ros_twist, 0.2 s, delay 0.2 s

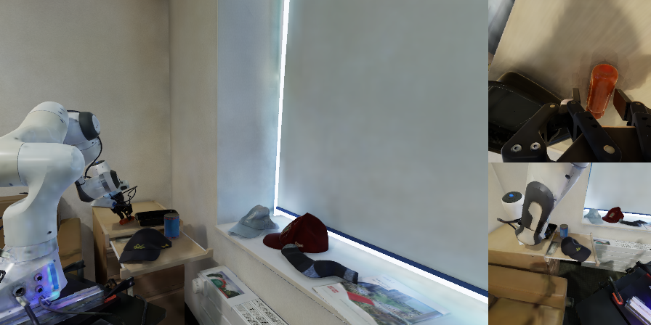R 668 422 29, 43 -2 -90, -8 100 -5, 43. Camera -405 -812 516, 89 44 -11, 45 -89 2

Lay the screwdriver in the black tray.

twist: {linear: {x: 0.013, y: 0.002, z: -0.025}, angular: {x: 0.01, y: 0.01, z: -0.02}}
gripper: {position: 0.044}
